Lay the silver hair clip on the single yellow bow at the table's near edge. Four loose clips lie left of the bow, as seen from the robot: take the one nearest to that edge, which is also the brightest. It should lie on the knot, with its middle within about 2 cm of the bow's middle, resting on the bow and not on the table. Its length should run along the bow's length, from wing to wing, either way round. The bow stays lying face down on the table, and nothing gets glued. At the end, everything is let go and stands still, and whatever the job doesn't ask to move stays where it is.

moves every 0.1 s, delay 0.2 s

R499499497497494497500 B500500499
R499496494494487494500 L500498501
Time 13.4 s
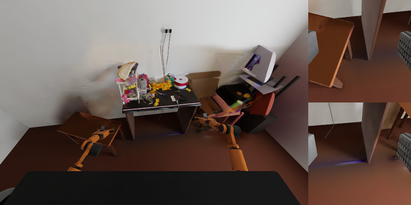C545 R600687395501566575600497501073e606646257 L400704376499568574600501500073e395649238 E500545

R501494491491481491500 L500498501
R500493489489478489500
R500492489488477489500
R500491489488477489500
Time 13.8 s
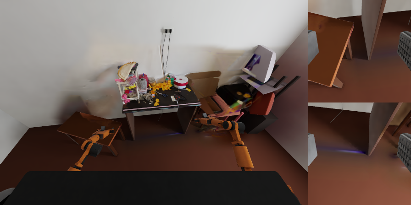C545 R598687390490576565595487529073e614643263 L400704376499568574600501500073e395649238 E500545

R499492489488477489500
R500492489489477489500
R501491489489477489500
R501492488488477489500
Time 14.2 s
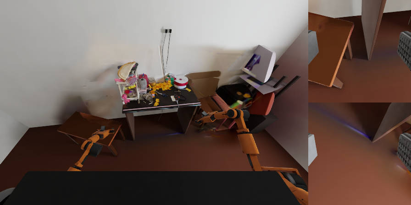C545 R596684385483588545575482564073e623635276 L400704376499568574600501500073e395649238 E500545

R500492489488477489500
R500492489488477489500
R501491489488476488500
R501492488489477488500
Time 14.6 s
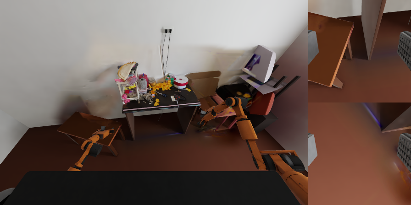C545 R596681379486596522543486589073e624626290 L400704376499568574600501500073e395649238 E500545

R501492490491480490500
R501493492491483492500
R502495495494489494500
R502496497496493495500
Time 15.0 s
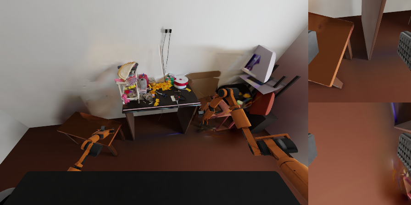C545 R594679374495600504511497599073e621619301 L400704376499568574600501500073e395649238 E500545

R503497498498496497500
R504498500
R504499501
R504499500
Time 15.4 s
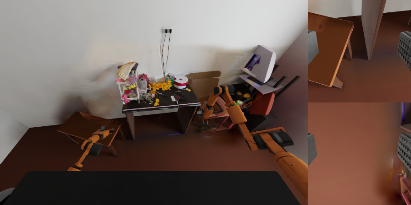C545 R593678374499600500504500600073e619616304 L400704376499568574600501500073e395649238 E500545

R505499500
R505499500
R502499500
hold
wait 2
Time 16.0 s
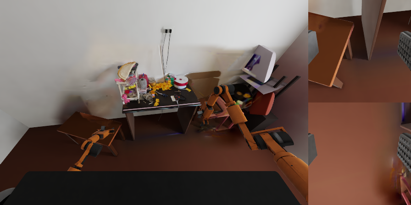C545 R594678374499600500504500600073e619616306 L400704376499568574600501500073e395649238 E500545

B505501506
B510502511
B514503516
B518504518
B520505520
B520505520
B520505520
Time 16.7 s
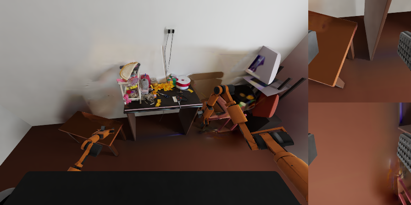C545 R594678373499600500504500600073e620616304 L400704376499568574600501500073e395649238 E500545

B520505520
B520505520
B520505520
B520506520
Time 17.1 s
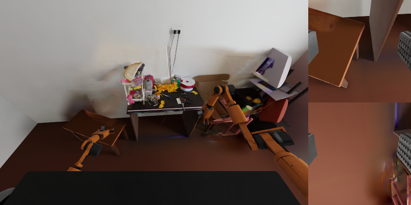C545 R594678373499600500504500600073e620616304 L400704376499568574600501500073e395649238 E500545

B520506521
B520506521
B520505521
B520505520
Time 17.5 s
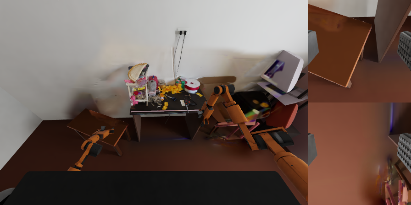C545 R594678374499600500504500600073e620616304 L400704376499568574600501500073e395649238 E500545

B520505520
B520505520
B520505520
B520505520
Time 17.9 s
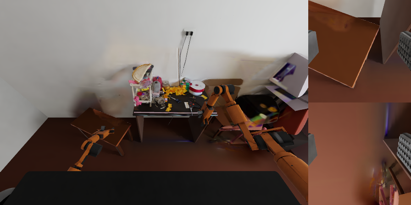C545 R594678374499600500504500600073e620616304 L400704376499568574600501500073e395649238 E500545

B520505521
B520505520
B520505520
B520505521
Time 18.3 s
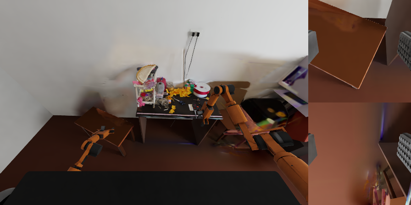C545 R594678374499600500504500600073e620616304 L400704376499568574600501500073e395649238 E500545

B520505520
B520505521
B520505520
B520505520
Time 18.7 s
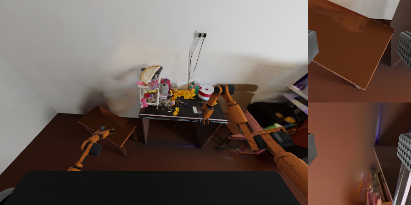C545 R594678374499600500504500600073e620616304 L400704376499568574600501500073e395649238 E500545

B520505520
B520505520
B520505520
B520505521
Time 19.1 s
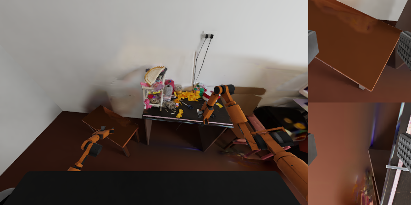C545 R594678374499600500504500600073e620616304 L400704376499568574600501500073e395649238 E500545

B520505521
B520505521
B520505520
B520505520
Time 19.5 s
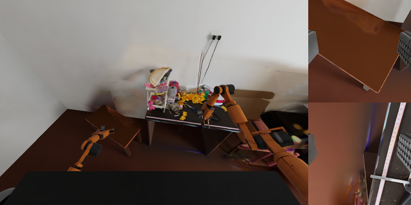C545 R594678374499600500504500600073e620616304 L400704376499568574600501500073e395649238 E500545

B520504520
B520504520
B520504521
B520505521
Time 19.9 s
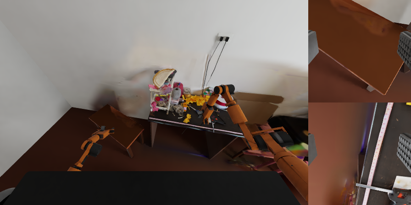C545 R594678374499600500504500600073e620616304 L400704376499568574600501500073e395649238 E500545

B520505520
B520505520
B520505520
B520505520
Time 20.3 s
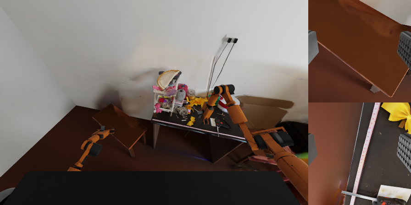C545 R594678374499600500504500600073e620616304 L400704376499568574600501500073e395649237 E500545

B520504521
B520504521
B520504520
B520504520
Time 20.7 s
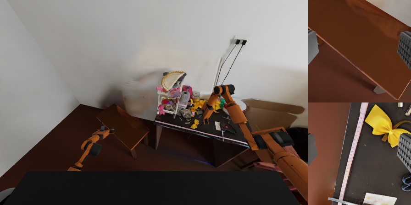C545 R594678374499600500504500600073e620616304 L400704376499568574600501500073e395649238 E500545

B520505520
B520505520
B521505521
B521505520
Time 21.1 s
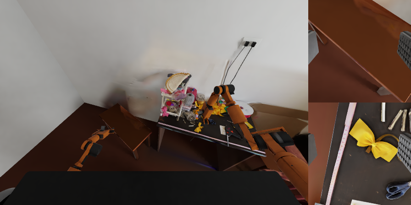C545 R594678374499600500504500600073e620616304 L400704376499568574600501500073e395649238 E500545

B521504520
B520504520
B520504520
B520504521
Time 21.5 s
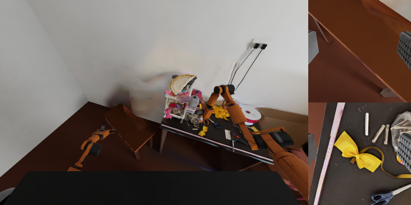C545 R594678374499600500504500600073e620616304 L400704376499568574600501500073e395649237 E500545

B515503515
B511502509
B506501505
hold
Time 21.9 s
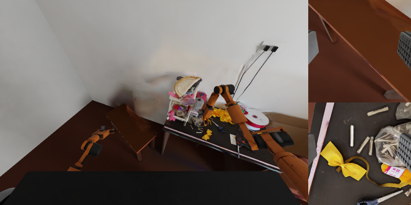C545 R594678374499600500504500600073e620616304 L400704376499568574600501500073e395649237 E500545

hold
hold
hold
R506513497500501500485
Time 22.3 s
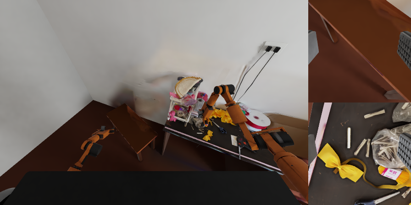C545 R594678374499600500504500600073e620617303 L400704376499568574600501500073e395649238 E500545

R511525493500502500485
R514538490500502500466
R516546489500502500478
R513543490499502500473
R508538494500502500488
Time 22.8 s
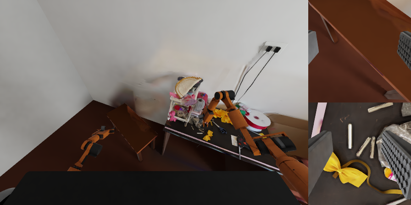C545 R600692371499600501507499600032e622621299 L400704376499568574600501500073e395649238 E500545

R504528497500501500492
R502519498
R500509500
R499502500
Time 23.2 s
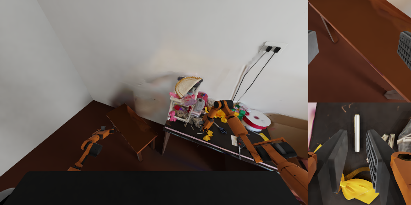C545 R603705369499600500509500600019e622625294 L400704376499568574600501500073e395649238 E500545

hold
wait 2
R502502499
R503503498
R503503498
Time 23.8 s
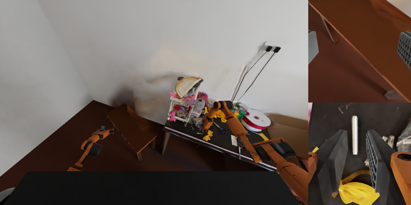C545 R602705369499600500508500600019e622625294 L400704376499568574600501500073e395649238 E500545

R502503498
R501504499
R500505500
R500505500
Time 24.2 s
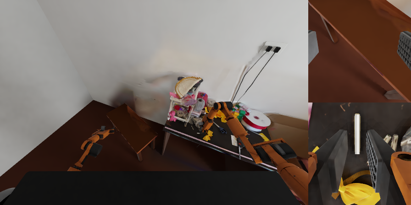C545 R603707368499600500508500600019e622626293 L400704376499568574600501500073e395649238 E500545

R500504500
R500504500
R500505500
R500505500
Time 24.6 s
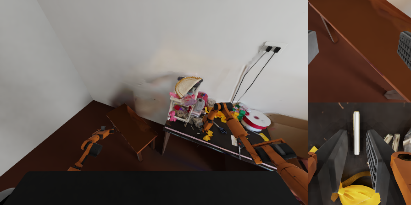C545 R604709368499600500509500600019e622626293 L400704376499568574600501500073e395649238 E500545

R500505500
R500503500
R500503500
R500504500
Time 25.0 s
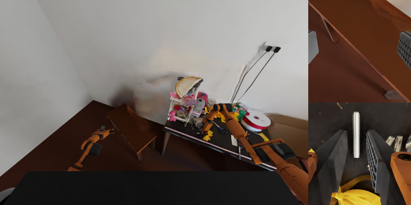C545 R604710368499600500509500600019e621626293 L400704376499568574600501500073e395649238 E500545

R500504500
R500504499
R500504500
R500503500
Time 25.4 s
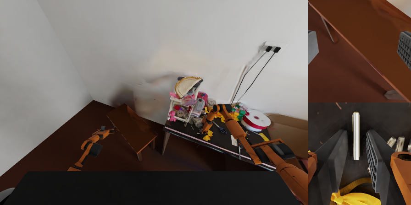C545 R604712368499600500509500600019e621626293 L400704376499568574600501500073e395649238 E500545

R500500500
R500500500
R500500499
R500499500
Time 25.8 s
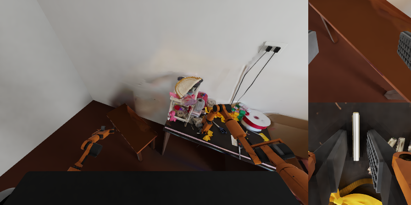C545 R604712368499600501508499600020e621626293 L400704376499568574600501500073e395649238 E500545

hold
R500499499500500500487
R500497500500500500487
R500499500500500500493
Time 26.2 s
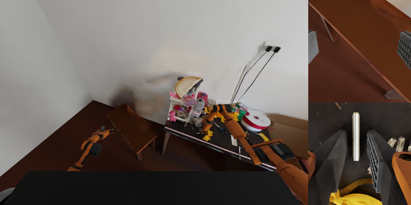C545 R604712367499600500508500600014e621626293 L400704376499568574600501500073e395649238 E500545

hold
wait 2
R501493500500497500500
R501486500500494500500
R506481498500485500500
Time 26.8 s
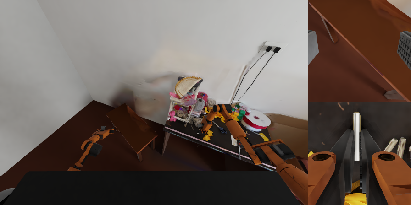C545 R603711367499600500506500600005e622626293 L400704376499568574600501500073e395649238 E500545

R510478497500475500500
R516481495500473500500
R520483494500474500500
R523489492500474500500
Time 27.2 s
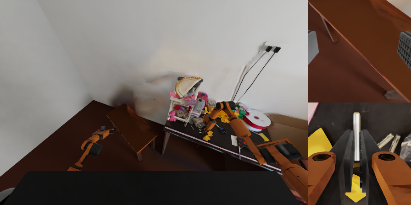C545 R607703366499600500473499596005e628624292 L400704376499568574600501500073e395649238 E500545

R524494492500473500500
R522501493500477500500
R518507494500481500500
R511508496500488500500
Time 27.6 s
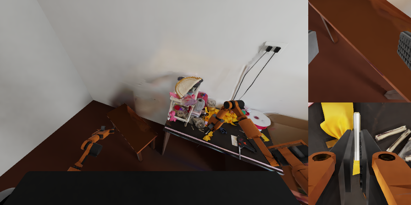C545 R617700363499600500438499578005e636622289 L400704376499568574600501500073e395649238 E500545

R504508499500495500500
R501504500
hold
hold
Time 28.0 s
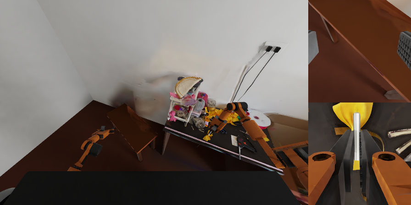C545 R620702363499600500429499571005e638621288 L400704376499568574600501500073e395649238 E500545

hold
R500506498
R500512496
R500511497
R500507500
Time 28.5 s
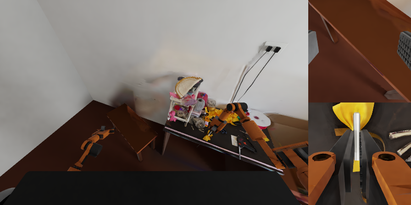C545 R620704362499600501429499571005e638622287 L400704376499568574600501500073e395649238 E500545

R500505500
R500504500
R500502500
hold
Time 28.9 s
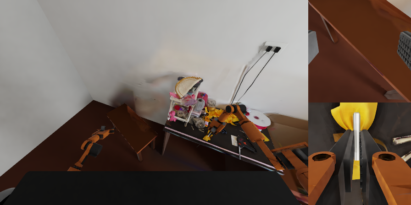C545 R620707362499600500429499571005e638623286 L400704376499568574600501500073e395649238 E500545

hold
hold
R500501500500500500517
R500501500500500500517
R500500500500500500513
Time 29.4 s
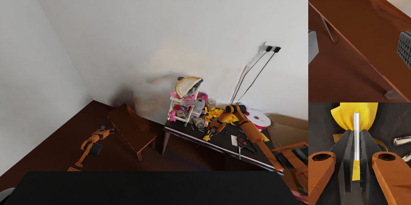C545 R620707362499600501429499571009e638623286 L400704376499568574600501500073e395649238 E500545

hold
hold
hold
hold
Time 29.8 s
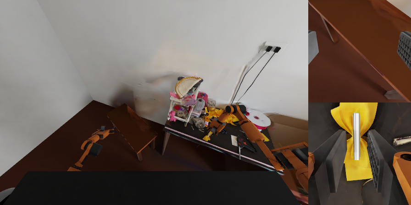C545 R620707362499600500429499571021e638622287 L400704376499568574600501500073e395649238 E500545

R500490500
R500480500
R497467497500500500530
R495455495500500500530
R491454491500500500540
R488455487500500500526
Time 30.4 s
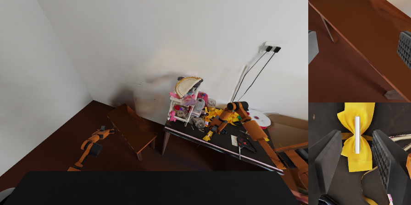C545 R618694360499600500429499570046e640621287 L400704376499568574600501500073e395649238 E500545

R493476492500500500517
R499494499500500500505
hold
hold
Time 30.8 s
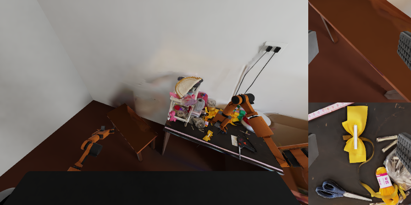C545 R615682358498600500429499570071e642618288 L400704376499568574600501500073e395649238 E500545

hold
hold
hold
hold
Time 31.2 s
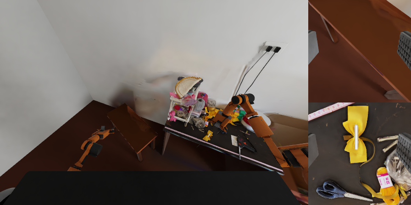C545 R615682357498600500429499570071e642618288 L400704376499568574600501500073e395649238 E500545

hold
hold
hold
hold
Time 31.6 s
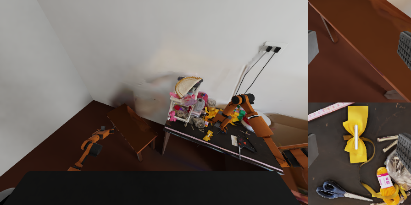C545 R615682357498600500429499570071e642618288 L400704376499568574600501500073e395649238 E500545

hold
hold
hold
hold
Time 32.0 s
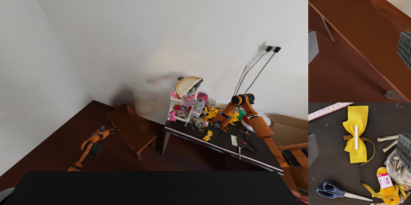C545 R615682357498600500429499570071e642618288 L400704376499568574600501500073e395649238 E500545

done
